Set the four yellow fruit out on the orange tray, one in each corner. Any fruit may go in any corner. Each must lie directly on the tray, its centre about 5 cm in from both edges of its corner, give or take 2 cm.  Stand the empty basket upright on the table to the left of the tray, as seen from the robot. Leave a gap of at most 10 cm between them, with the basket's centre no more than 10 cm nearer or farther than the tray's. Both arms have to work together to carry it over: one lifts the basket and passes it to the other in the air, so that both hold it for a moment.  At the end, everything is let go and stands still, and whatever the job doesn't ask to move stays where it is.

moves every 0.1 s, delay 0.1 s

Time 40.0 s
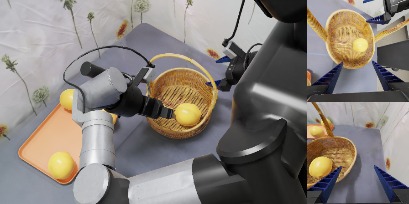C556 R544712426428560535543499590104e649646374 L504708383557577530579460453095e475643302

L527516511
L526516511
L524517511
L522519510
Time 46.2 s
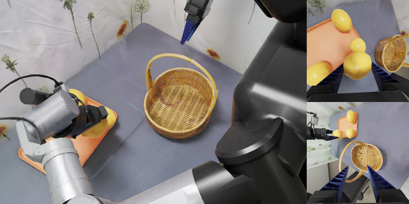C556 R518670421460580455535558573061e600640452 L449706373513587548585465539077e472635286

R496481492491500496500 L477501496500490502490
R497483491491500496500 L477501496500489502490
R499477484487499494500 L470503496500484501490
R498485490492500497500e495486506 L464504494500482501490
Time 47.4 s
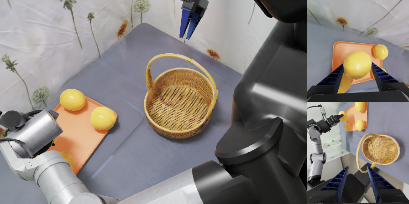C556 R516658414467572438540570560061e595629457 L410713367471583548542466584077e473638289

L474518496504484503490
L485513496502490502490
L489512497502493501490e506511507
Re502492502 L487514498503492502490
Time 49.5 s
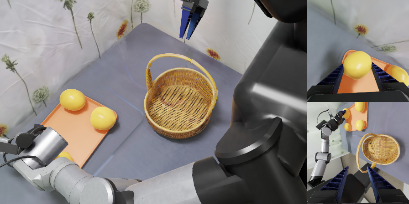C556 R516658414467572438540570560061e596627458 L396729365453577544518460590079e477647299

L501501499500500500514
L501502499
L501502498
L500501498
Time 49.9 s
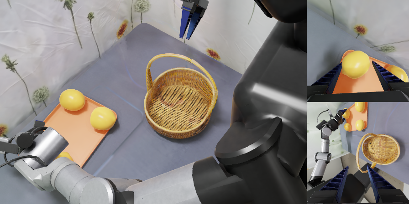C556 R516658414467572438540570560061e596627458 L396729365453576544518459589094e477647299

L500501498
L502489492
L504477486
L506464485498502500500
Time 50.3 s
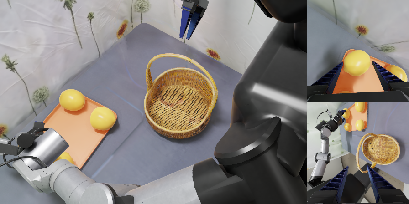C556 R516658414467572438540570560061e596627458 L397726362453577543516460590095e477646295

L510458489498504500500
L516463498494508499500
L525475506490512497500
L529481518491513498500
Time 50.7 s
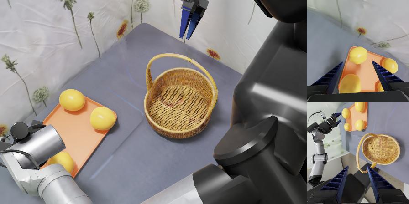C556 R516658414467572438540570560061e596627458 L402713357458582539522467592095e475640284

L528487519492511499500
L530493522493509498500
L530494523493509498500
L531496524494509499500
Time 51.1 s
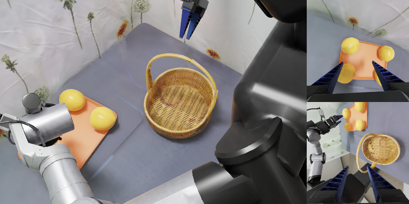C556 R516658414467572438540570560061e596627458 L414710363467588533534478591095e473637287

L530497523495508499500e500505515
L531498523495508498500e501507517
L531498524496507498500
L530498523496507499500
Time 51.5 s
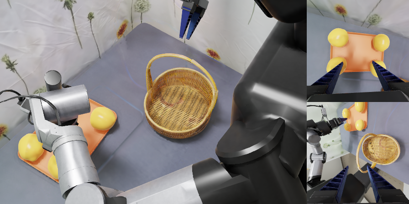C556 R516658414467572438540570560061e596627458 L427710370472592528543486589095e472638293

L531500523496508499500
L531500523496507499500
L530501521495507499500
L518500514498505500500
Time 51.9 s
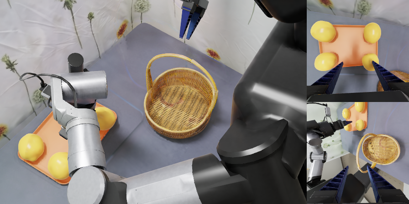C556 R516658414467572438540570560061e596627458 L439711378477594524551491585095e472639300

L515499511499503500500
L518500511497503500500
L521500514497505500500
L512499510499503500500
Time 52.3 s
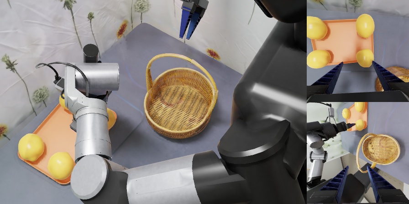C556 R516658414467572438540570560061e596627458 L447712382479596520556495583095e473640306

L510499507499502500500
L510499507499502500500
L510499508500503500500
L508499507500502500500
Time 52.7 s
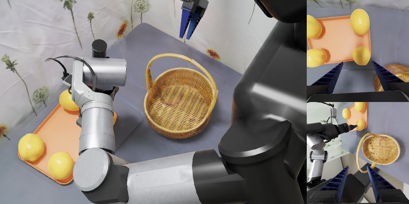C556 R516658414467572438540570560061e596627458 L451712384479596519558497581095e474640309

L508499506499502500500
L508498506
L507499506499502500500
L506499506
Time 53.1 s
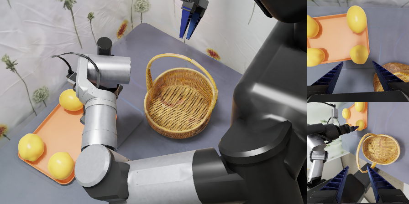C556 R516658414467572438540570560061e596627458 L454713385480596517560498580095e474640310

L503498505
L501498502
L501498503
L501498503
L501499502
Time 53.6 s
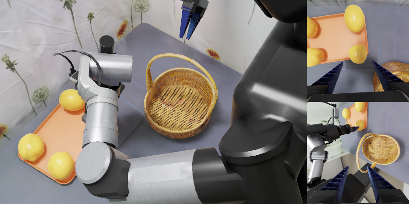C556 R516658414467572438540570560061e596627458 L454713386480597517561498580095e474641311

hold
hold
L499510502
L498521504
L497528502
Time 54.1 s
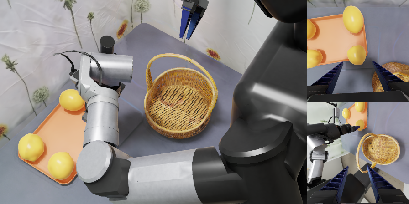C556 R516658414467572438540570560061e596627458 L454715387480596518561498579095e475641312

L495528502
L495523501
L496518500
L497515500
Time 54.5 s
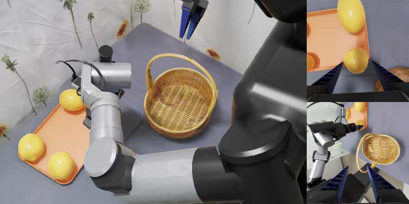C556 R516658414467572438540570560061e596627458 L453725389480596518561498579095e478644315

L497515500
L498510499499500499463
L499504498499500499462
L499500500500500500476
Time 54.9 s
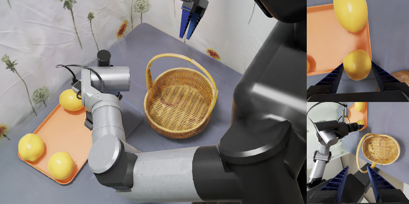C556 R516658414467572438540570560061e596627458 L452729389481597517561498579079e479646317

L499500500500500500482
L499500500500500500483
L499500500500500500483
hold
L501490499
L503481497
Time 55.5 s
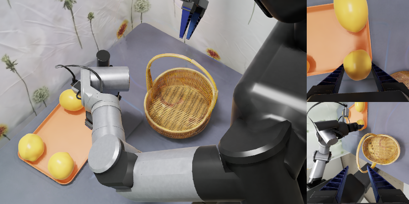C556 R516658414467572438540570560061e596627458 L452729389481597517561498579075e479645317

L504473496
L505469495
L505469497
L504470498e496496492
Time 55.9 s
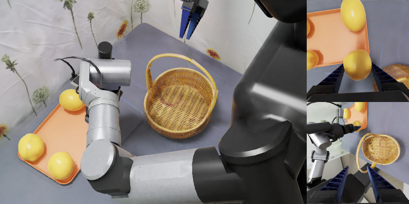C556 R516658414467572438540570560061e596627458 L454718387481597517561498579075e476643313

L502483498e499500495
L501495499
L500501498
hold
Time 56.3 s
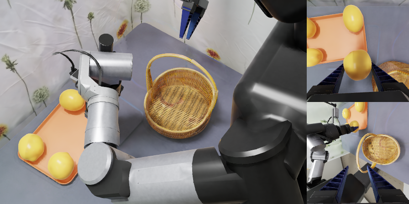C556 R516658414467572438540570560061e596627458 L455712387481597517561498579075e475642312

hold
L494507504
L489513510
L489518514
L490519513
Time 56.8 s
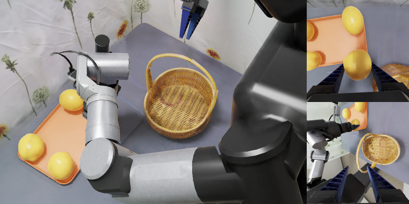C556 R516658414467572438540570560061e596627458 L452716389481597518561498579075e476642315

L493513507
L496511504
L499513503
L501510502
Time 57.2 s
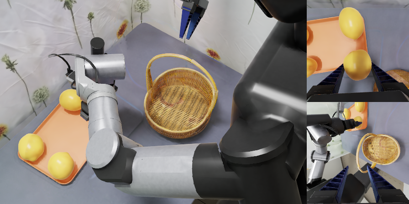C556 R516658414467572438540570560061e596627458 L450722392481597517561498579075e478643320

L501509500
L500509500
L501510500
L501506500
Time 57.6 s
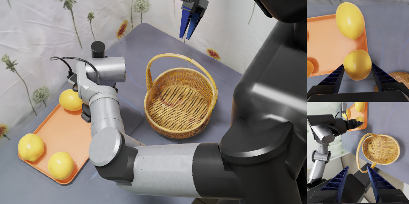C556 R516658414467572438540570560061e596627458 L450725393481597517561498579075e479644321

L501506500
L501507500
L501509499
L501507500
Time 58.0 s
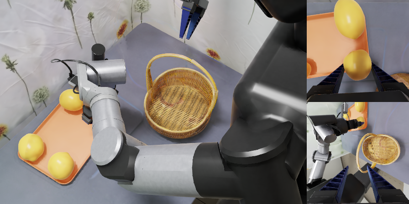C556 R516658414467572438540570560061e596627458 L450728393481597517561498579075e480645322

L501504500
L501502500
hold
hold
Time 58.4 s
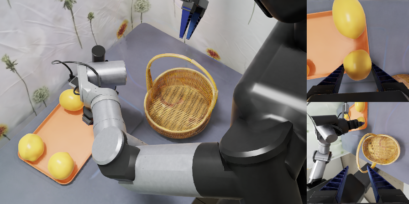C556 R516658414467572438540570560061e596627458 L450729393481597517561498579075e481645322

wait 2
R497507494 L501500500500500500522
R494515487 L501500500500500500522
R493519483 L501500500500500500515
R493519483
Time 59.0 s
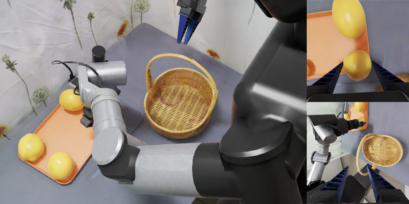C556 R514662411467572439540570560061e595629457 L450729393481597517561498579094e480645322

R494517484 L501487499
R495516485 L502473498
R496513489 L500464499503501500500
R497510491 L501463499505501499500
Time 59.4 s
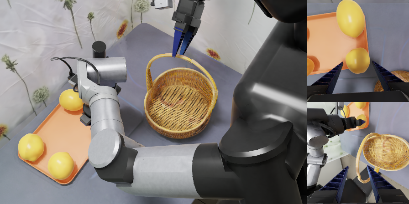C556 R511669405467572439540570560061e593633455 L451722392482597517561497579095e479644319

R497507494 L500472498503501499500
R499504497499500499460 L502478498509502496500
R500501499499500499460 L504478497515503493500
R500500500500500499460 L506474491515502492500
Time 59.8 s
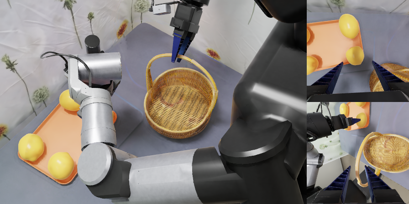C556 R510671403467571438540570559037e592635455 L452711391487595529563485577095e475641311

R500500499500500500473 L512469493514502491500
R500500500500500500487 L508476495510501494500
R501501500500500500490 L508477494509501496491e504505477
R501501500500500500490 L514471492511501494491e505505473
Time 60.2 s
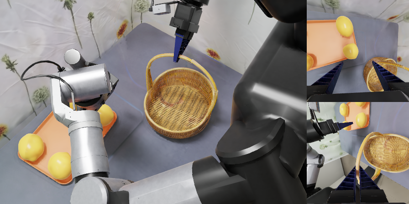C556 R510671403467571438540570559011e592635455 L456700389498589545562465571093e474642296

R501501500500500500490 L512470491511500494495
L511470491511500495473
L513469491511500495473
L512469491511500495485
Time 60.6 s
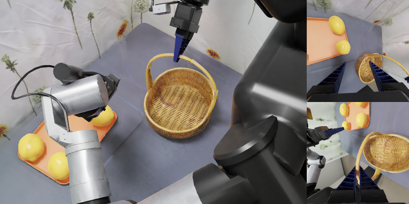C556 R510671403467571438540570559011e592635455 L462688385506580559558449564069e476643285

R500487499 L515461490513500494500
R500473499 L517454487516499493500
R490462497500498501490 L517452486517499493500
R483461495500497501490 L517454486517499493500
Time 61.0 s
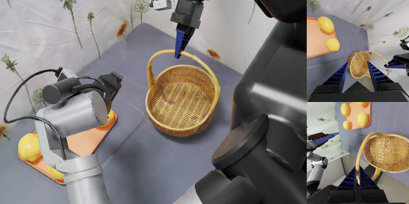C556 R510664403469572438541569559011e589632455 L469671381514565575551431551061e481643273

R479471492 L514459488515499494500
R479481492 L511466489513500495500
R481487492500499500490 L510469491511500496500e516511491
R478487492 L510469492512500496500
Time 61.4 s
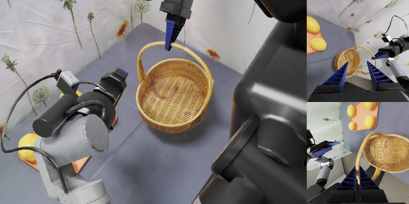C556 R503654399470572437539570560011e579628455 L475654376519546587544417535061e488645264

R476488491 L511467492514501496500
R479489492 L508472492511500497500
R477489490 L507472492511500497500
R471487488 L509469492514501497500
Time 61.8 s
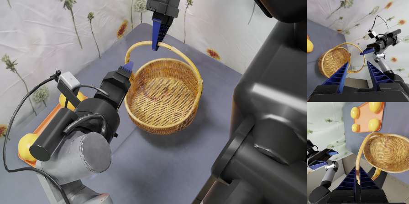C556 R494651396470572437539569561011e568625453 L479641373522529593540410519061e494650262

R468485487 L505482495509500499500
R469486488 L501495498
R481491492
R484491493500501501490
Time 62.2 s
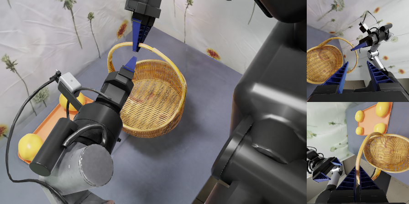C556 R482646391470572437539569561011e557621448 L481635372523519595538408510061e498653261

R481491493
R481489492500501501490
R488492496
R490492496
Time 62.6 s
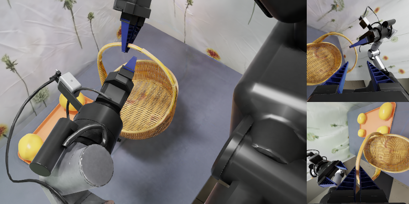C556 R476644388469572438539569561011e551619444 L481635372522519596538408510061e498653261

R490493496499501500490
R491493495
R492494497
R494494497
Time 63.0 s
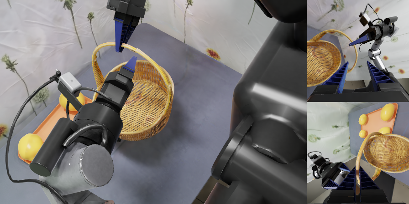C556 R473642387469572438540569560011e549617442 L481635372522519596538408510061e498653261

R495495498500501501490
R495495498
R494494497
R494494497
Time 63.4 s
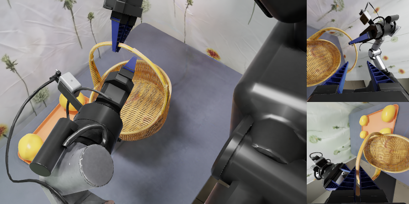C556 R471641386468572438540569560011e547616441 L481635372522519596538408510061e498653261

R496496498
R498497499
R499498500
R499497500
